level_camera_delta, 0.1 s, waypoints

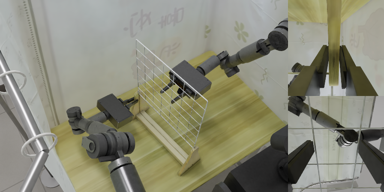R 91 1006 686, -76 3 -65, 65 1 -76, 53. L -49 1212 800, 73 25 63, -65 0 76, 12. Camera 1364, 0 83 56, 100 0 0

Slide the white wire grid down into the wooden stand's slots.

R500520500499501500496 L500500500500500500488
